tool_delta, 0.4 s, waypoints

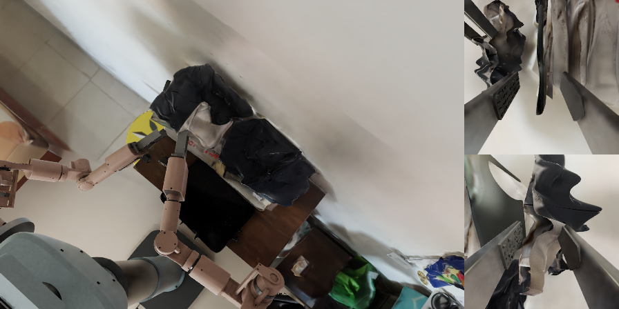R -144 1303 348, 12 8 99, 2 -100 8, 47. L -241 1447 395, 82 -31 48, 18 94 30, 55. Camera 1608, 0 98 22, 100 0 0

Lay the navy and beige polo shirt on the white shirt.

R501501500500500500459 L499499480499501500501
